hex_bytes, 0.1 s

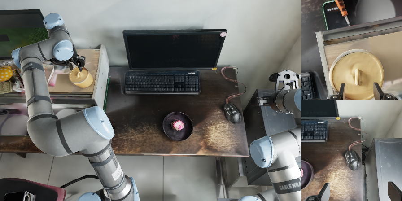R 400 861 475, 1 87 49, 100 0 -2, 88. L -432 998 770, -1 100 -1, -98 -1 21, 47. Camera 1292, -5 87 50, 100 5 0

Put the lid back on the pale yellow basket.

8008008008008008000007E58007CC800800800249
